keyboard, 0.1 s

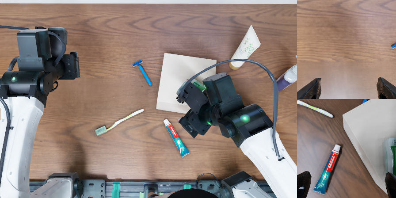R 123 714 208, -37 87 32, 64 -1 77, 81. L -236 642 340, 2 77 64, 100 -1 -1, 61. Camera 895, 0 94 33, 100 0 0

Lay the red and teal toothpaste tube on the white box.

R> a9 f25 s10 k1 e3 l1 x9 L> x1
